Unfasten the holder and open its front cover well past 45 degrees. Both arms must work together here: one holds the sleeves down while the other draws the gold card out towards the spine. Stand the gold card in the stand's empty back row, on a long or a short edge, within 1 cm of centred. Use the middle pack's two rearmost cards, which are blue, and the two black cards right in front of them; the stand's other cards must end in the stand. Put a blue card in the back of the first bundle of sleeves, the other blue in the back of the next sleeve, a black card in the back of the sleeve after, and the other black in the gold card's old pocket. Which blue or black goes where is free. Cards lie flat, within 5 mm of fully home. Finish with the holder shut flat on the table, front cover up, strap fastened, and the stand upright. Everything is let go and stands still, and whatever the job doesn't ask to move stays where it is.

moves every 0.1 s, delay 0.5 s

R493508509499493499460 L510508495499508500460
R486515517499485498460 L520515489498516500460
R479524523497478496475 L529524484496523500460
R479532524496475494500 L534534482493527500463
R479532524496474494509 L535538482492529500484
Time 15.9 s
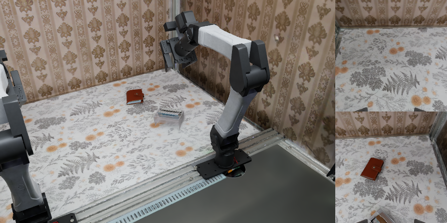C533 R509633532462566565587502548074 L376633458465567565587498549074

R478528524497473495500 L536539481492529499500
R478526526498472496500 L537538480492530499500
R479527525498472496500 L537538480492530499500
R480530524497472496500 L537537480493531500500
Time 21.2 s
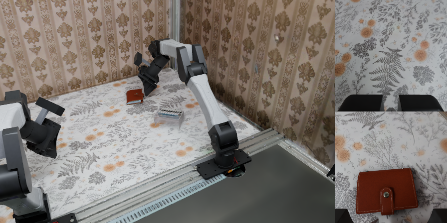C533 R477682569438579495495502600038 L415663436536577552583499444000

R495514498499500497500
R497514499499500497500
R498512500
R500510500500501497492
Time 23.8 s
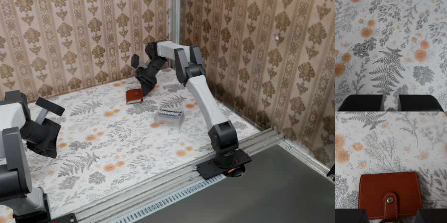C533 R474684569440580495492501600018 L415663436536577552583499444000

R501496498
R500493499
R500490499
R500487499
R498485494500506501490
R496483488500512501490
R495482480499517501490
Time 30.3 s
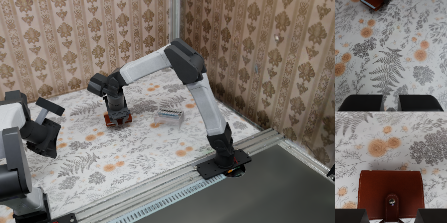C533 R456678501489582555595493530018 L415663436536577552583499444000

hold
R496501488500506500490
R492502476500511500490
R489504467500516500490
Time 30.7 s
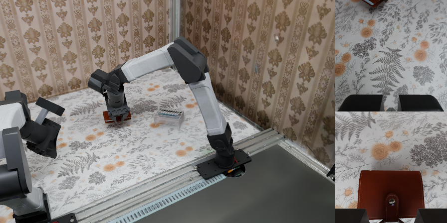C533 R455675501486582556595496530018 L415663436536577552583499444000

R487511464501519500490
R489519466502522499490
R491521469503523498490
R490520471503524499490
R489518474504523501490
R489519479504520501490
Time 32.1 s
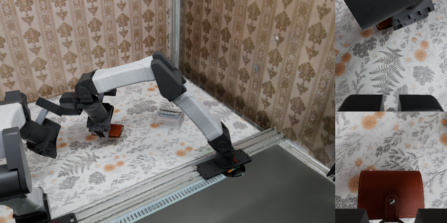C533 R446674473508583555599501485018 L415663436536577552583499444000

R503524493501505495490
R506524496501503494490
R506525497501501494490
R507526498500500493490
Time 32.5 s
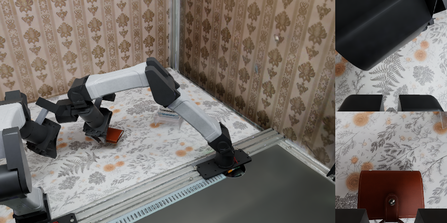C533 R444676470513582555597501475018 L415663436536577552583499444000

R508527498500500492490
R509529498500499492490
R509528498501499492490
R510527498501499492490
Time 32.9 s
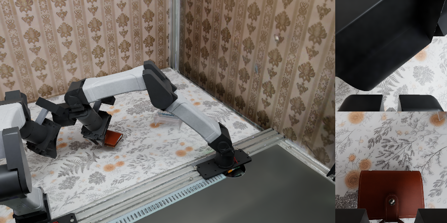C533 R443677468515583555595503469018 L415663436536577552583499444000

R513527498501499491490
R513526498501499491490
R513525498501499490490
R512524498501499491490
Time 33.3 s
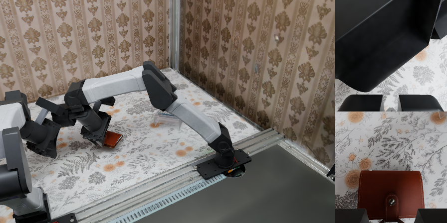C533 R442677468514583554595504469018 L415663436536577552583499444000

R510522499501499492490
R508514500501500495490
R503505501
hold
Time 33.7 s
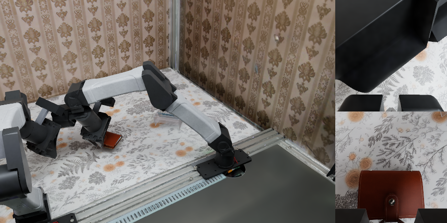C533 R442678468514583554595504469018 L415663436536577552583499444000

hold
hold
hold
hold
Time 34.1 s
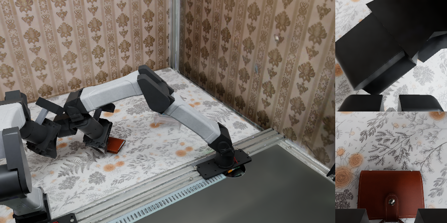C533 R445684467520582555595498470018 L415663436536577552583499444000

hold
hold
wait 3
R500499500499499500523
R500499500499499500523
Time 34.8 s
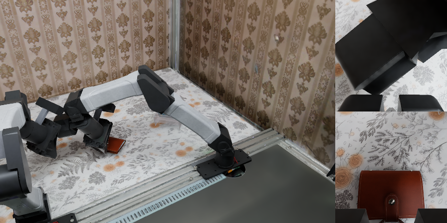C533 R445684467520581555595498469018 L415663436536577552583499444000

R500499500499500500519
hold
hold
hold
hold
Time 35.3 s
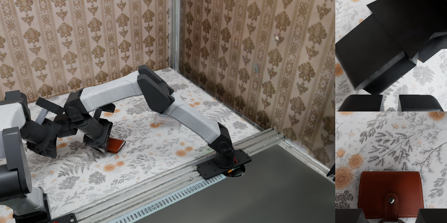C533 R445684467520581555595498469032 L415663436536577552583499444000

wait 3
R499493498499497501500
R499486498498494502500
R500480499498492502500
R501474501497491503500
R500472504496487507492
R502474506494482508492
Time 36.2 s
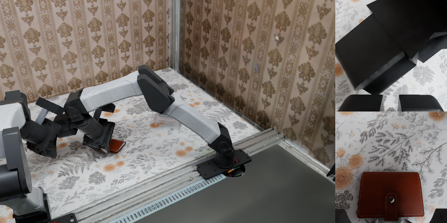C533 R445684467520581555595498470041 L415663436536577552583499444000

R508478511494478506483
R511482516494477504483
R513486517494475503486
R514488515493474502493
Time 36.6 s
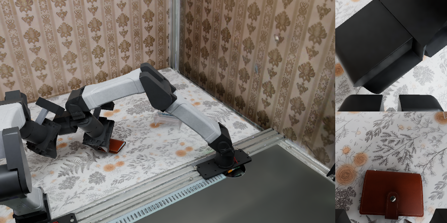C533 R444682467513582555597499477037 L415663436536577552583499444000

R514488513493474502491 L510503511500497500534
R513488512493474503500 L520506521500495500534
R510490507495480502500 L517508517498493499526
R510491506495480502500 L517513514495489498500
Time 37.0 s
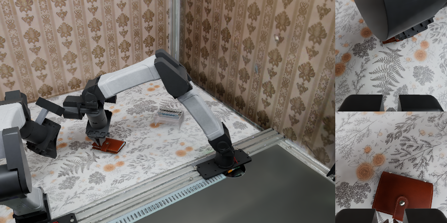C533 R442677470492586551599511497009 L415663436536577552583499444000

R508491506494478504500 L519513520496487499500
R508491505495483503500 L515511515496489499500
R508489507495482504500 L515512515495488499500
R506488507495480506500 L517512522496487499500
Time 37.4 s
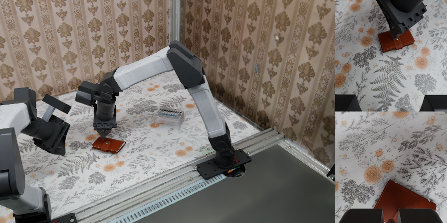C533 R444675476476588542597518519000 L419663441537575554582502442032

R506490505495483505500 L515510518497490499500
R508490506495482505500 L515508520498488500500
R506489506494479507500 L518503528501488500500
R506490504495483506500 L515501524500490500500
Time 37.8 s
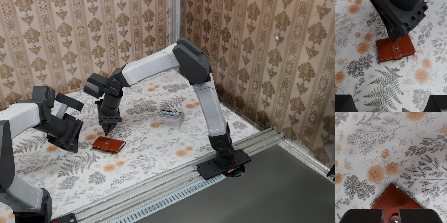C533 R446674478468588533592521533000 L426665447534576555584501446035

R506491505495482507500 L516499528501489499500
R505492503494480508500 L520496536503488499500
R505492502495483507500 L518494531504491499500
R504495500496483506500 L517496529503490499500
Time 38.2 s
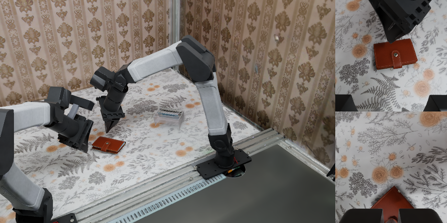C533 R446673482457588522583528548000 L433670453530578555588499453035

R503499497496483506500 L516495529503490499500
R503501497496484506500 L518495531503491499500
R505503499496489504500 L512494524503493499500
R505509497495487504500 L506492517504495499500
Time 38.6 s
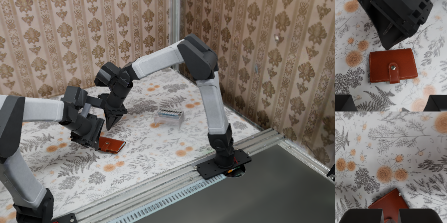C533 R447672485450586510572536559000 L440674460526579555591499459034

R504514497494483505500 L503491513504497499500
R504519497493481505500 L503491512504498499500
R506522496493481504500 L503491511503498499500
R505520495494483503500 L504491511503499499500
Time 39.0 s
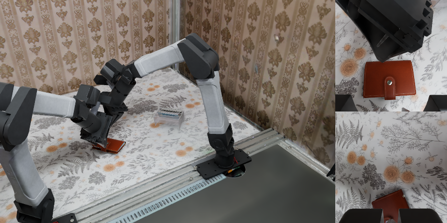C533 R447671485443582499560542568000 L445676465521580556594499466034

R504516495494484504500 L503492509503499499500
R503515497495485504500 L502496505
R502514499495486505500 L501499502
R501510500496488504500
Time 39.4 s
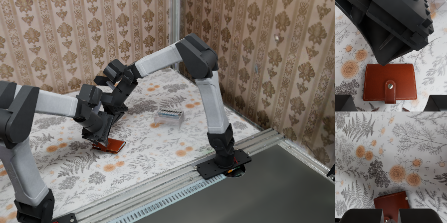C533 R447672485439578487546548574000 L445676467519579557595500468034

R499505501497492504500
R498501503498496503500
R497498504
R497499505
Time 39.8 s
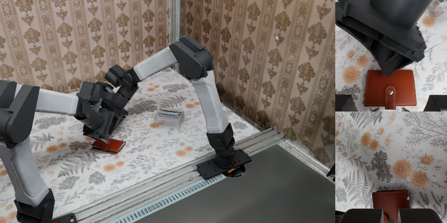C533 R448677484440575473532554578000 L446674469519578560595500469034

R497499505
R497500505
R498500505
R499501503
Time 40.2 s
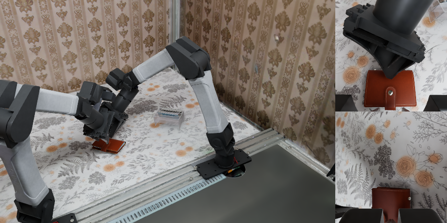C533 R449679482440573466524557579000 L446674469519578560595500469034

hold
hold
hold
hold
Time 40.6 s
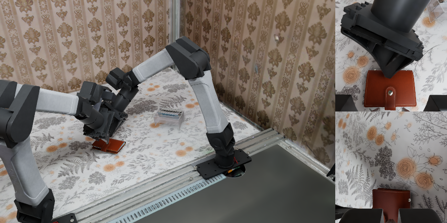C533 R448679483440572466523557579000 L446674469519578560595500469034

R501502499 L501505504
R501504498500500498500 L502509507498500500500
R501506497 L502513509
R501508496499500497500 L502514509
R501508495 L502513509498500500500
R500508494 L502512508
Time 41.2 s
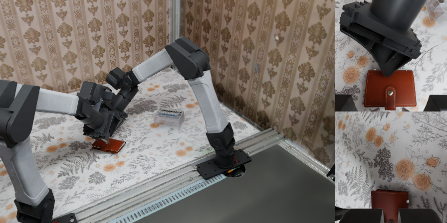C533 R448679484440572466523557578000 L446674470519578560595500469034

R500508494499500498500 L501510506
R501509494499500497500 L500508504
R502509494 L500507501
R502508494 L499507500
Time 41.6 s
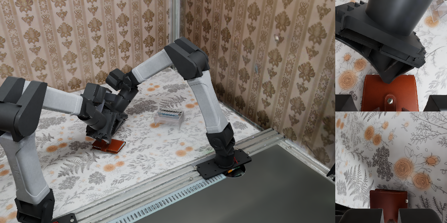C533 R448680484440572465524558578000 L447677472519578559595500469034

R503507495 L499507499
R504509495 L498509498
R506511493 L498508497
R508512492 L498507495
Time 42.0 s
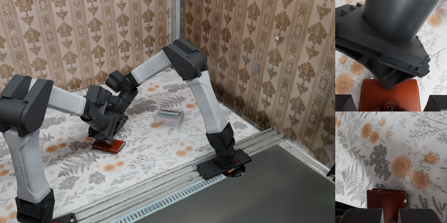C533 R449682484442573464525558577000 L448681475519579558595500469034

R510514491499500497500 L497507495497500500495
R510514491499500497500 L497506495497500500495
R509512491499499497500 L497506495497500500492
R510512491499500497500 L498505495498500500492
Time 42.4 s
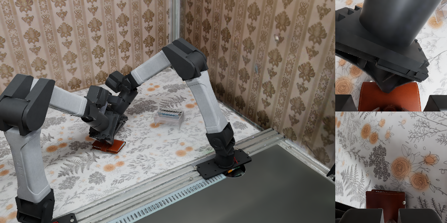C533 R448683484441572465524558578000 L448682476519578559595500469034

R509512491499500497500 L498504495498500500492
R510512490499500496500 L499504495498500500492
R510512491500500496500 L500504495498500500495
R510512492500500496500 L500504495498501500492
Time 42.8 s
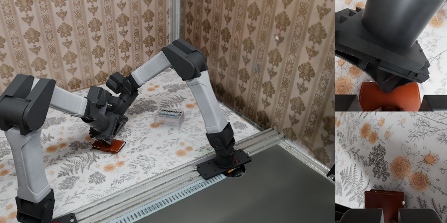C533 R448684484440572465524558578000 L448682476519579559595500469027

R510511493500500495500 L500504495498500500495
R510511493500500495500 L500504495498500500495
R510511493500500495500 L500504495498500500506
R510511493500500495500 L499504496
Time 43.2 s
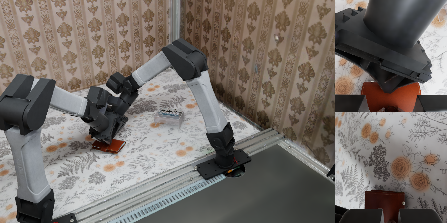C533 R448684484440571464523559578000 L448682476518579559595501470019

R510511493500500495500 L499504496
R510511493500500495500 L500504496
R510511494500500495500 L500504496
R510511493499500495500 L500504496
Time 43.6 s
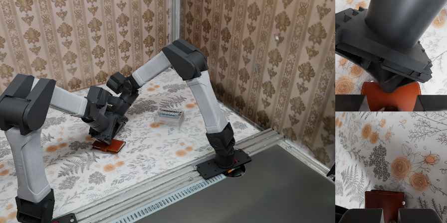C533 R448684484439571464523559578000 L448682476518579559595501470018

R508510494499500495500 L499504496
R508510494499500495500 L499503496
R508510494499500495500 L499503497
R508510494499500495500 L500503497
R508510494499500495500 L500503497
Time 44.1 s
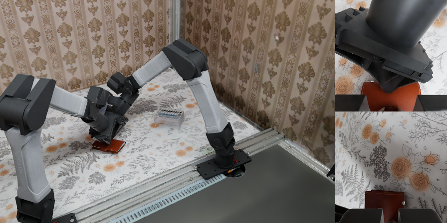C533 R448684484439571465523559578000 L448682476518579559595501470018

R508510494499500495500 L500503497
R508510494499500495500 L499503497
R508510494499500495500 L500503497
R508510494499500495500 L500503497
R508510494499500495500 L500503497
R508510494499500495500 L499503497
R508510494499500495500 L499503497
R508510494499500495500 L500499497
R508510494499500495500 L500496496
R508510494499500495500 L499493496
R508510494499500495500 L499489496
R508510495500500495500 L499487497
R507510497501500495500 L499486499
R507510498501501496500 L499484500
R506510499501501496500 L498482501503501500500
R507510500502501496500 L498482503504501500500
R506510502502501496500 L499482506506500500500
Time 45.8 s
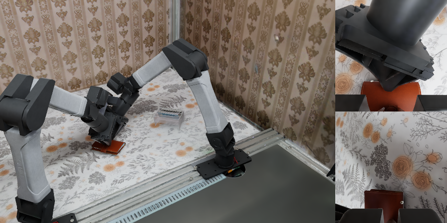C533 R448684483439570463523560577000 L447682475518580557596499470019

R505510502503501496500 L500482507506501501500
R505510503503501496500 L499482507506500501500
R505509503503501496500 L499482508506500501500
R505509503503501497500 L498482508506500501500
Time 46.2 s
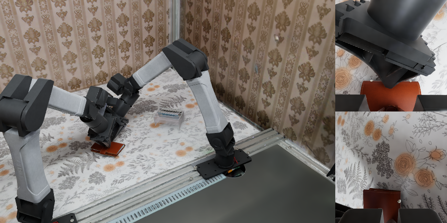C533 R449684481440570462523561576000 L447682472519582554595498470019

R505509504503501497500 L499482509506500501500
R505510505503501496500 L499484509506500501500
R505510505503501496500 L499487509505500500500
R504510505503501497500 L499490509505500500500
R504510505503501497500 L500491508504500501500
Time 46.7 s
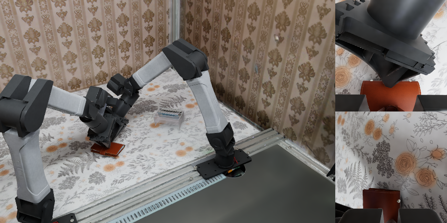C533 R449684481440570462523561576000 L447682471519582554595498470019

R505510505503501497500 L500493507504501501500
R505510505503501496500 L500494508503500501500
R505510504503501496500 L499494507503500501500
R504510505503501497500 L500495507
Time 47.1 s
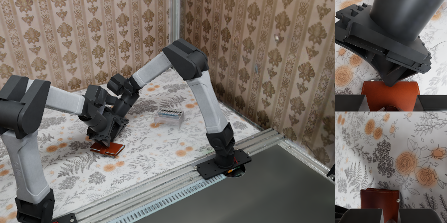C533 R449684481440570462523561576000 L447680471519582554595498470019

R504510505503501497500 L500495507
R504510505503501497500 L500495507
R505510504503501496500 L499495507
R505510504503501496500 L500495506
R504510505503501497500 L501495506
R504510505503501497500 L501495506
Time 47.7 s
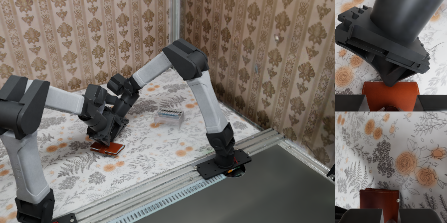C533 R449684481440570462523561576000 L447680471519581555595498469019

R504510505503501497500 L501496505
R505510504502501496500 L500497504
R505510503502501496500 L500499502
R504510504502501497500
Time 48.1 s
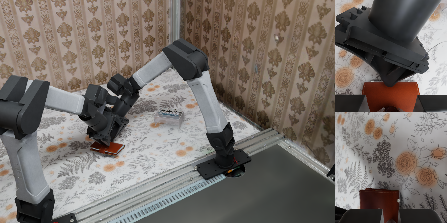C533 R449684481440570462523561576000 L447679471519581555595499469019

R504510504502501497500
R504510503502501497500
R504510503502501497500 L499501497500499499509
R505510503502501497500 L498501494501499499500
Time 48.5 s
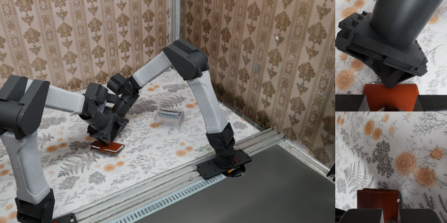C533 R449683481440571463523560576000 L448678472519580556595500468019

R505510503502501496500 L497502491
R505511502501500496500 L495505485
R504511501501500497500 L493513478497500500500
R503510500 L491521472495500501500
R503510500 L490528467493500501500
R504510499 L489532465491500502500
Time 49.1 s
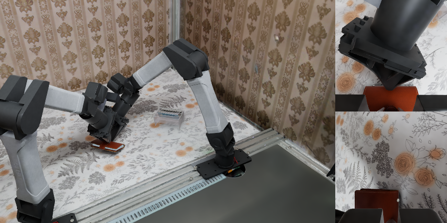C533 R449683481440571463523560577000 L448677473519579558595500469019

R504510499 L489536463491500502500
R504510499 L489537464491500502500
R504510499 L489537464490500502500
R504510499 L490536464490500502500
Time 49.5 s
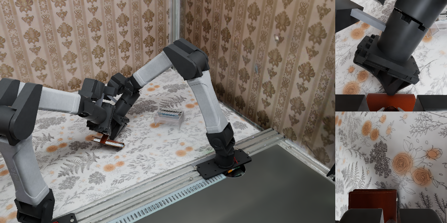C533 R449684482440572464524559577000 L448670476522571567595500469019

R504510499 L490537465490500502500
R503509499 L490538465490500502500
R503509499 L490540465490500502500
R503509499 L491540465490500502500
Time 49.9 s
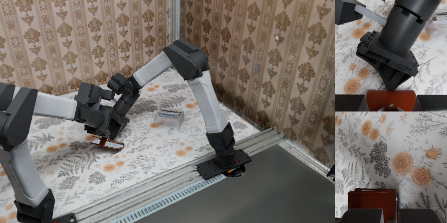C533 R450684482440572464524559577000 L447671473522568570595500469019

R503509499 L491541466489500502500
R503509499 L492541467489501502500
R503509499 L492541468488501502500
R503509499 L492543468487501503500
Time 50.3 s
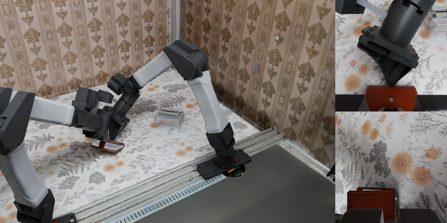C533 R450684482440572464524559577000 L446673470523566571595500469019

R503509499 L492544467487501503500
R503509500 L492544467487501503500
R503509500 L492543468487501503515
R503509500 L492540469487501503515
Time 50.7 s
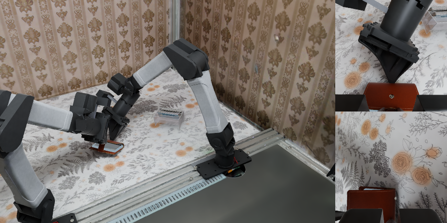C533 R450684482440572464525559577000 L446674469523564573595500469019

R503509500 L493539469486501503507
R503508500 L495538469486502502500
R503509500 L496538469486502502500
R503509501 L497534472487502501500
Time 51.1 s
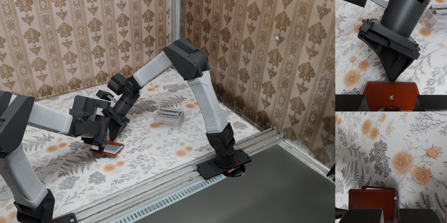C533 R450684482440572464524559577000 L445676468523563574595501470023

R502508501 L499525479490502500500
R501507501 L502512490495502499500
R501507501 L503502498
R501506501 L503500500
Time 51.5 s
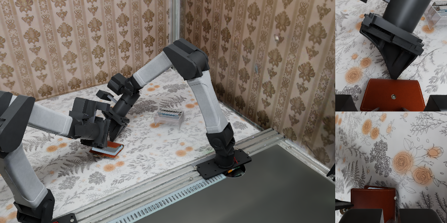C533 R450684482440572464524559577000 L444678467521565573596502471035

R501507501
R501507501
R501506501
R501506501
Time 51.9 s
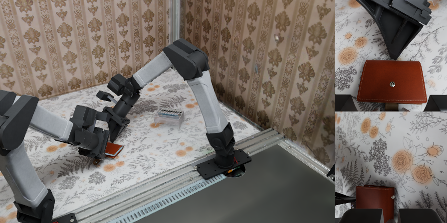C533 R450684481441572464524559577000 L443686461520572566595501470035

R501507501
R501506501
R501507501
R501507501
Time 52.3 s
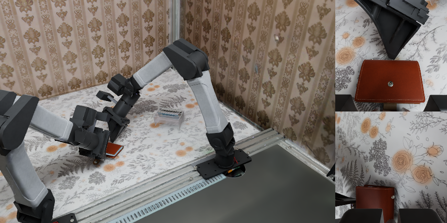C533 R450684481441572464524559577000 L443686460522572566595500469035

R501506501
R501506501
R501504501 L499494500500495494495
R501501501 L499489500498490488495
R500499501 L500484499498487484500
R499496501 L503479498498486481500
R499494501 L504477500499485479500
R498492501 L504478500498485478500
R499483507 L503483500498485478495
R500474513 L503486500498485478495
R500467522501499504500 L502490500497485478500
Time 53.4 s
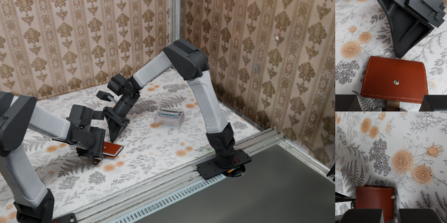C533 R450684481441572464524559577000 L442686460521573565597492477029

R494459530502499509500 L501493499497485478500
R490455544502501514500 L500494500497485478500
R494456547499501516500 L500494499497485478500
R500460547496500516500 L501494499497486478500
